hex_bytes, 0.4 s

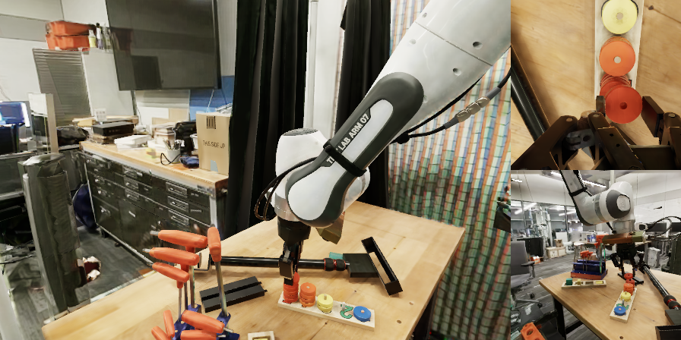R 81 414 585, 1 99 10, -36 10 -93, 36. Camera 497, 0 26 96, 100 1 0

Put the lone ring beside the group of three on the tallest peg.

7FF7C4822800800800FFE
